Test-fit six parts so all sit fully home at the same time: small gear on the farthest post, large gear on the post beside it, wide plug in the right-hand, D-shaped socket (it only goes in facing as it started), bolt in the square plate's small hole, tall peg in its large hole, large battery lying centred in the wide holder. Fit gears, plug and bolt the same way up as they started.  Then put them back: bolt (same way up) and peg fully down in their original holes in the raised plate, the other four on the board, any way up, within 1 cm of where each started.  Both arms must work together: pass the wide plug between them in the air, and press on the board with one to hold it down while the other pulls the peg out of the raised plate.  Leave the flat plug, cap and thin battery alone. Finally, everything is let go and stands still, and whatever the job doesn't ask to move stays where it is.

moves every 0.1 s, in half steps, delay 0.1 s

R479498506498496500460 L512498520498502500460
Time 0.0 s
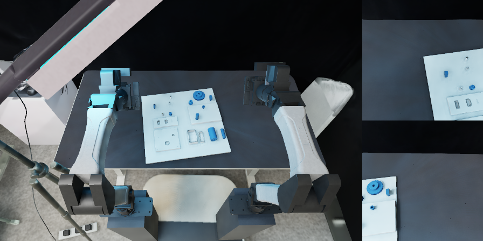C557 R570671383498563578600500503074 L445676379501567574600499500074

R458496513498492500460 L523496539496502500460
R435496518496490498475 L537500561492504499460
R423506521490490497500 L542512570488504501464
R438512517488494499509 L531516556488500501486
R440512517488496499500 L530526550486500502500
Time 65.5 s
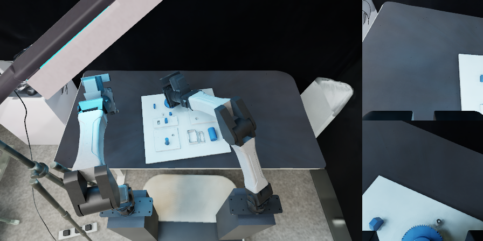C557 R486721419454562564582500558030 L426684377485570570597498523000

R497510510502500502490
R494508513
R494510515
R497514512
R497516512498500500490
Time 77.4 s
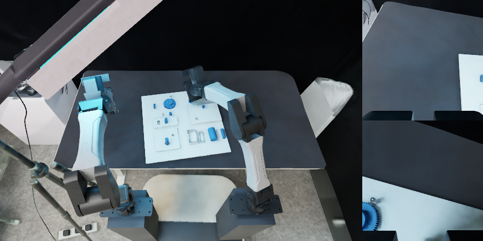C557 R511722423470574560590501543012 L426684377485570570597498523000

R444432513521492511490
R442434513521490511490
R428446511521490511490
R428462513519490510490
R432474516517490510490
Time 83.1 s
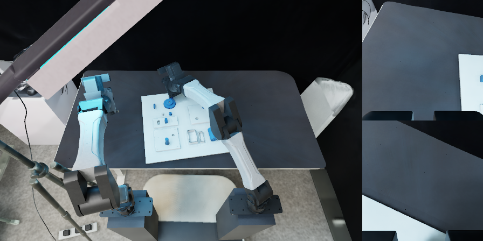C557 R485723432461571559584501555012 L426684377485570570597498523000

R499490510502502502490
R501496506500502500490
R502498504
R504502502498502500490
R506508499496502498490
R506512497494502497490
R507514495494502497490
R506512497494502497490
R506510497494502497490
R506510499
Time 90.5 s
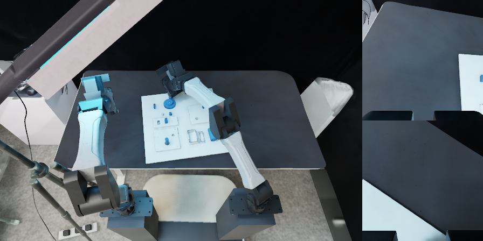C557 R484723432455573551574499567012 L426684377485570570597498523000

R498504500
R498504500
R498504500
R498504500
R498506500
R498504500
R498504500
R498506500
R498504500
R498496498500498502490
R496490498502500502490
R496484498
R496480498
R498476500
R498472500
R496466500503498504490
R496462500505498505490
R496458498505498505490
R498454498505498505490
R498450498505500505490
R498446498505500505490
R498446498507498505490
R498446498507500505490
R498446498505500505490
R500446498505500505490
R500444500505500505490
R498446500505500505490
R498446500505500505490
R498446500505500505490
R498446502507500507490
R498448504507500507490
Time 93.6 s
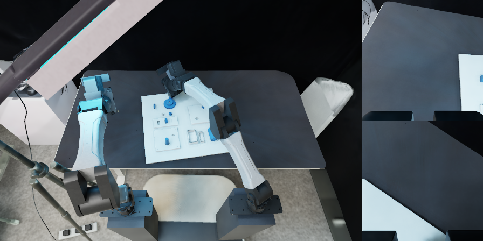C557 R484723432455573551574499567012 L426684377485570570597498523000

R496456503507500507490
R491474505505498505490
R493498505
R494514503
R496516503
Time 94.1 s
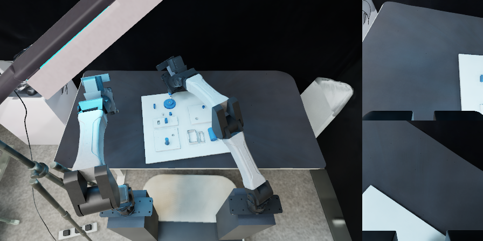C557 R485715431454571553574498567012 L426684377485570570597498523000

R496516503
R498518502
R498518500
R498518500
R498518500
R498516500
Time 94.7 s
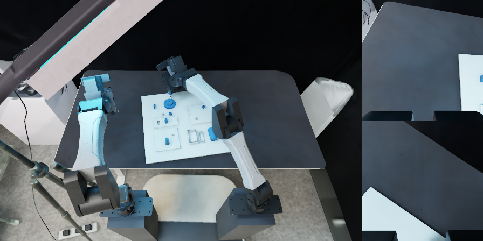C557 R485715432453571553574498567012 L426684377485570570597498523000

R500510502
hold
R498494502
R498490502
R500492502
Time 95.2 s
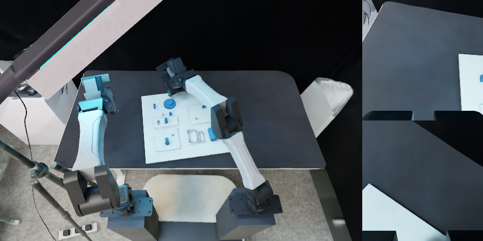C557 R485718431454572552574498568012 L426684377485570570597498523000

R500492502
R500494502
R500494500
R500496500
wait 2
R503498494505506507490
R503496490513512512490
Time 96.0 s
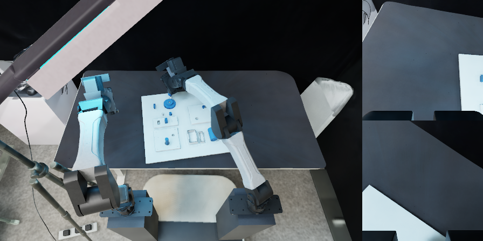C557 R484717432453570554574498567012 L426684377485570570597498523000

R517500474511518511490
R521484474510522513490
R519486474512524516490
R515490480512524516490
R513492479505518509490
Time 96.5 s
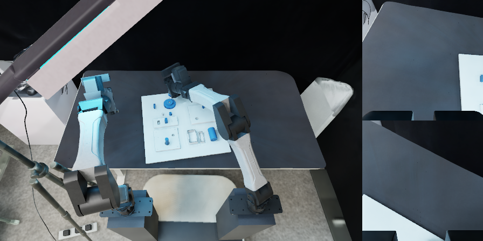C557 R485719432451557566580499560012 L426684377485570570597498523000

R510490481500512504490
R508490483498508500490
R506490485500506500490
R506490485
R506490485
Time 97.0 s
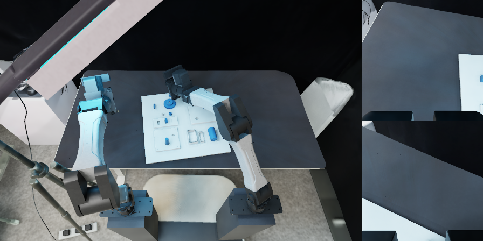C557 R486720431452554569583500556012 L426684377485570570597498523000

R503488490
R500486496
R500486498
R500494500
hold
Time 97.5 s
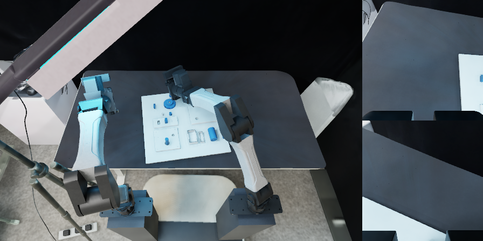C557 R486718430454554571584500555012 L426684377485570570597498523000

R500504498
R500506498
R500504498
hold
hold
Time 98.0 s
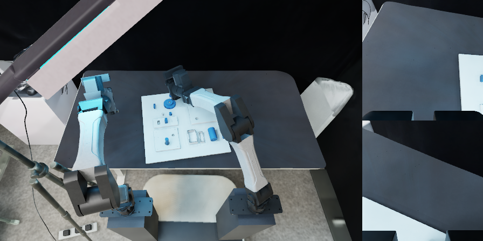C557 R487718429454554571584500555012 L426684377485570570597498523000

hold
R500512498
R500522496
R500522496
R500520496
R500514500
R502510502
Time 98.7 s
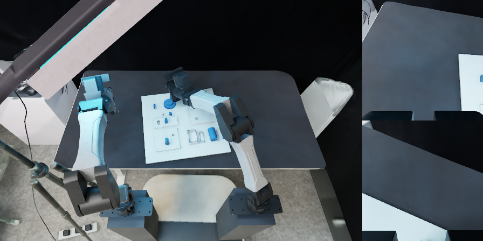C557 R487720429454554570584500555012 L426684377485570570597498523000

R499510506
R497508510
R494508513500500502490
R492506517
R494508515
R494510513
R497518512
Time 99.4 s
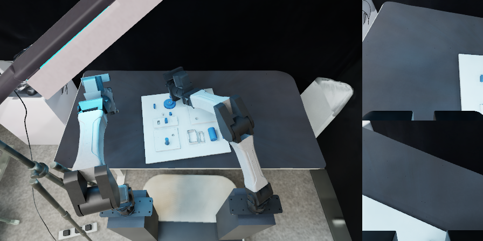C557 R487720429454554571584500555012 L426684377485570570597498523000

R497518512
R497520512498500500490
R497522510
R487504527
R477486544502500502490
R472484549498500500490
R477498542493500495490
R482518534485500492490
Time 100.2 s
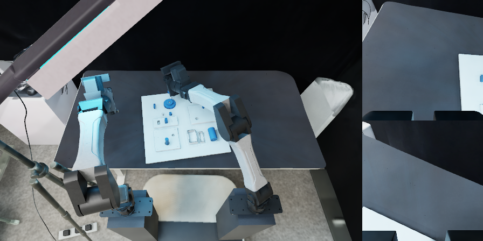C557 R484714433454555570584500555012 L426684377485570570597498523000

R484530532483500490490
R494548513483500490490
R504554500485500490490
R511560489485500490490
R509556493487500492490
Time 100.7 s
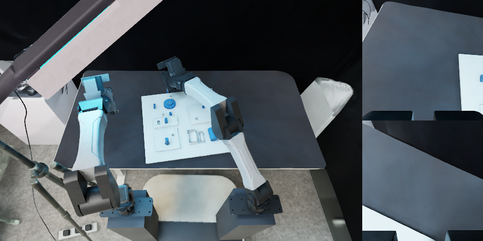C557 R483715434459566563584500555012 L426684377485570570597498523000

R509554493489500493490
R507552495489500495490
R506552497491500495490
R506554497491500495490
R507558495491500495490
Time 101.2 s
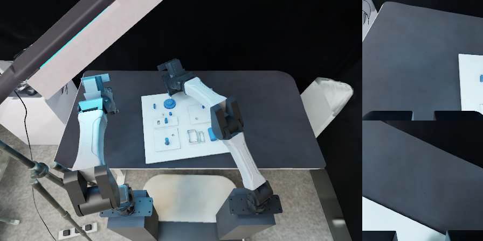C557 R485718432461569560584500555012 L426684377485570570597498523000

R507560495489500493490
R507558495489500493490
R504552500493500495490
R499542506
R499538506
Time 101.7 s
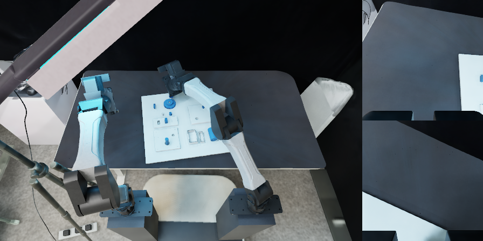C557 R486720431462572558584500555012 L426684377485570570597498523000

R499538506
R499538506
R499538506
R502534504
R502524504
R502508502
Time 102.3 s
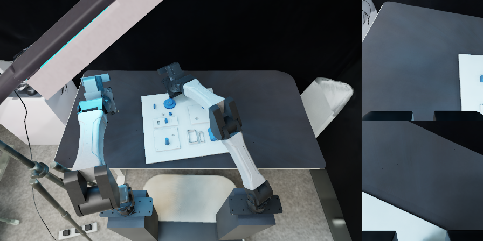C557 R485723431462572558584500555012 L426684377485570570597498523000

R504500502
R504500502
hold
hold
R502498500500500500517
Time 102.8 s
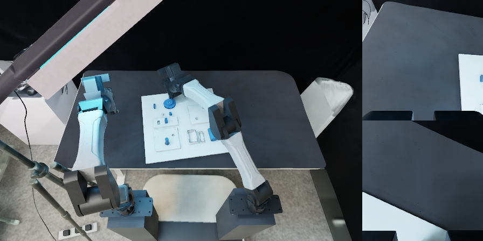C557 R485724431462573557584501555012 L426684377485570570597498523000

R500498500500500500517
R498490502502500502516
R496480503
R495462505505500505500
R495444507509500507500
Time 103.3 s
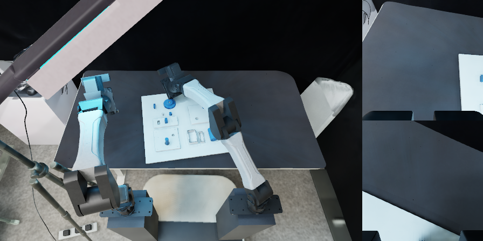C557 R485724431462573557584500555028 L426684377485570570597498523000

R492426513513500508500
R486404518515500510500
R490410513513500510500
R495434505509500505500
R526460485498504500500
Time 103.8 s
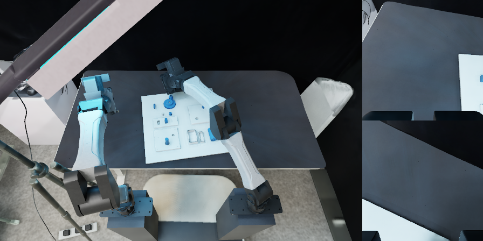C557 R484717433461570560584500555028 L426684377485570570597498523000

R549454476494506497500
R567450466492508497500
R581442465492512497500
R587440466494514499500
R587446464494514499500
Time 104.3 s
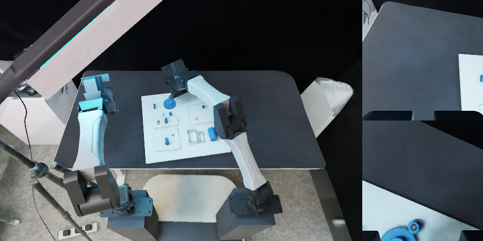C557 R493718426467578554585501552028 L426684377485570570597498523000

R585454462492514499500
R581460461492512499500
R583462462492512497500
R583462460492512497500
R579462461494512497500
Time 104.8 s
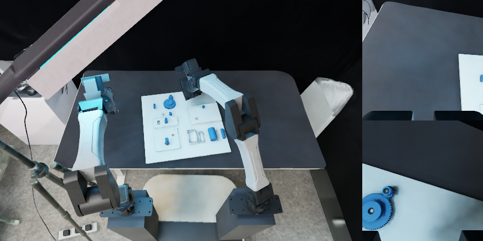C557 R510716419475584548589501545028 L426684377485570570597498523000

R573464462494510499500
R565466465494510499500
R554468468496508500500
R544470473498506500500
R529470479
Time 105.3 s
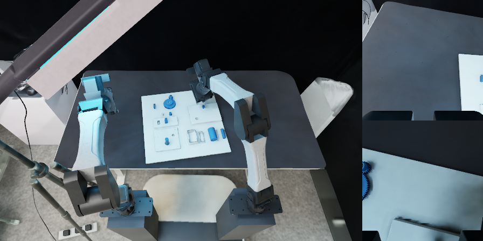C557 R522716413481588543592501539028 L426684377485570570597498523000

R524474481500502500500
R522480481
R522482481500502500500
R522482483500502500500
R522478485500502500500
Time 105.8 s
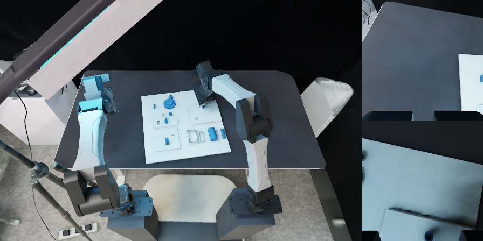C557 R525717410483590540593501538028 L426684377485570570597498523000

R522482483
R522482483500502500500
R518478486
R513472492
R513472492
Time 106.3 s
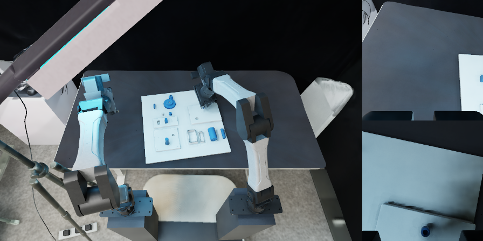C557 R527719408484591537593501537028 L426684377485570570597498523000

R511472491
R511472491
R513472492
R508472497
R504482498
R500494498
R500504496
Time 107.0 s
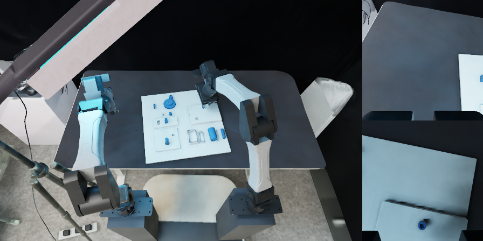C557 R529715408484590540593501536028 L426684377485570570597498523000

R500506498
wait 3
R495514509
R492526517
R492528517
R492538517
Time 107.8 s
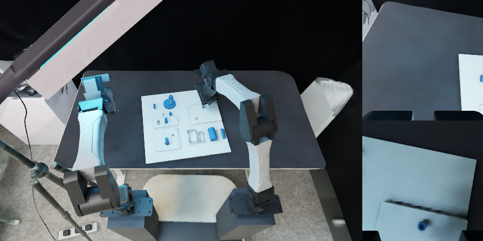C557 R529715408483590540593501537028 L426684377485570570597498523000

R492542519
R492542519
R492534519
R489526521
R489526521
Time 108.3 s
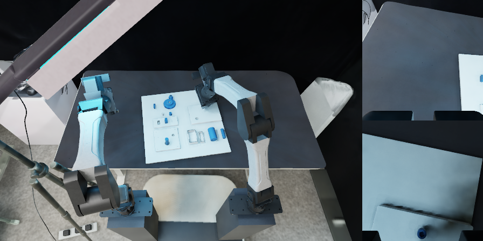C557 R528720409484591539593501537028 L426684377485570570597498523000

R489526523
R490526519
R490524519
R492520519
R492516517
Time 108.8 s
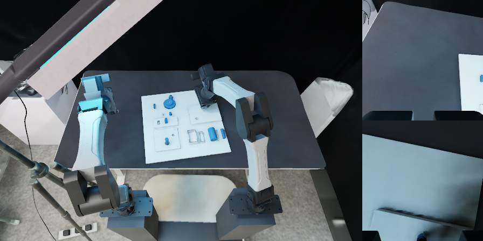C557 R528722410484591539593501537028 L426684377485570570597498523000

R492514515
R492514515
R492514515
R492514515
R495512509
R495508505
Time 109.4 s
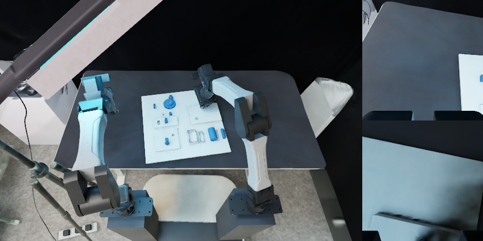C557 R527724412484591539593501537028 L426684377485570570597498523000

R496500503
R498498504
hold
hold
hold
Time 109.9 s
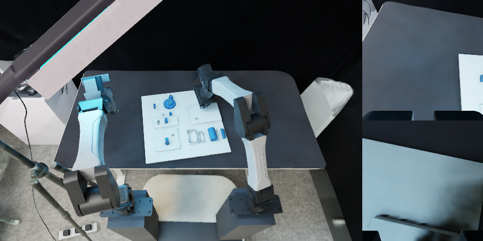C557 R527724412484590539593501537028 L426684377485570570597498523000

R498500500500500500472
R498500500500500500472
R498494500500500500486
R498490500502500500491
R498486500502500502491
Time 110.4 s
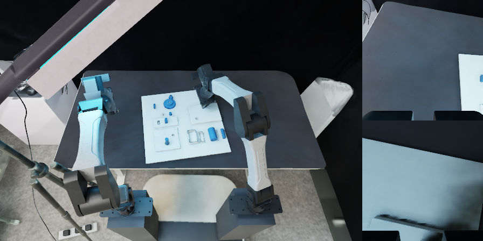C557 R527724412484590539593501537010 L426684377485570570597498523000

R498484500504500502491
R498480500
R500476498
R498472498
R500468498506500503491
R500464498508500503491
R500460498508500503491
R497440506512500503491
R494418513515500506491
R495422507511500505491
R498430502510500503491
R484432484511494505491
R468428466511488505491
R454436444513484508491
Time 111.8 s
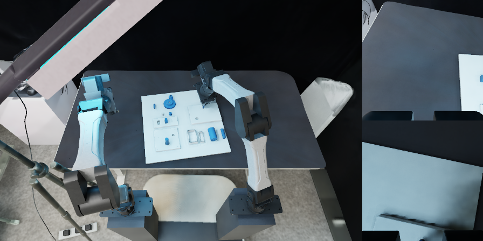C557 R527719412483590541593501537010 L426684377485570570597498523000

R438456426511478507491
R437476418505478505491
R442488416503478504491
R445488419505478505491
R447482419507480505491
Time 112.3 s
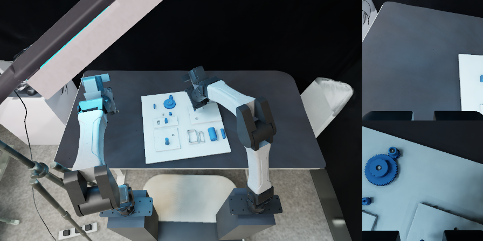C557 R516714403475586544588501547010 L426684377485570570597498523000

R445478421507480507491
R443478419507480507491
R447482419507480505491
R448488417507480505491
R451490422507482505491
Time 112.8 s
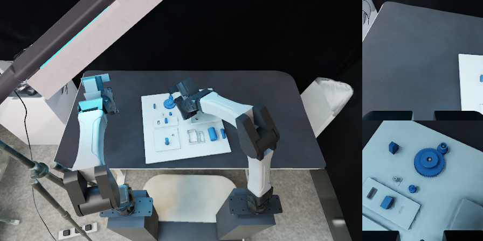C557 R501714388465583544579501562010 L426684377485570570597498523000

R458492428505486505491
R478490447503492504491
R489498458504494502491
R494504465504496502491
R492508463504494502491
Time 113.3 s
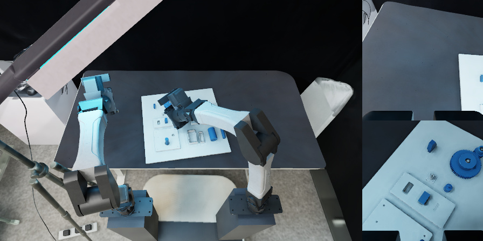C557 R492715379458580542572502570010 L426684377485570570597498523000

R494506463504494500491
R498502468
R503502476
R506502481504498500491
R510506483
